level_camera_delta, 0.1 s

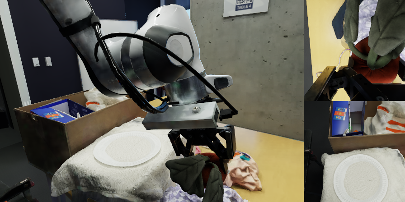R 119 265 359, 26 96 -6, -81 25 53, 67. Camera 481, -1 27 96, 100 4 0

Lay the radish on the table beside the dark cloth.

R587530484501498499460
